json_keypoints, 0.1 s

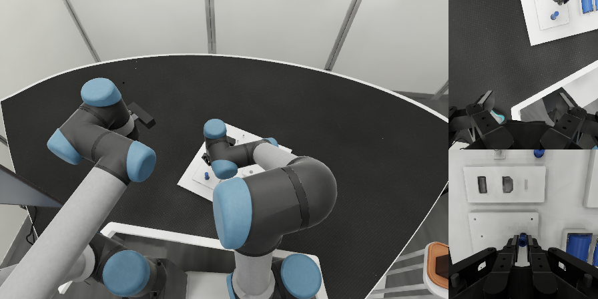R 418 7 54, -2 1 -100, -44 -90 0, 11. L 328 246 327, 0 0 -100, -67 -75 0, 85. Camera -84 -46 1051, 52 2 -86, 2 -100 -2
{"right": {"points": [420.5, 6.0, 173.8, 424.6, 21.6, 53.9, 410.7, -6.7, 53.9]}, "left": {"points": [328.2, 246.8, 447.2, 293.4, 207.2, 327.3, 363.2, 285.5, 327.1]}}

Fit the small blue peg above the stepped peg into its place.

{"right": {"points": [421.3, 5.9, 172.1, 421.9, 16.2, 52.1, 413.1, -1.7, 52.2]}, "left": {"points": [328.2, 246.8, 447.1, 293.4, 207.2, 327.2, 363.2, 285.5, 327.0]}}
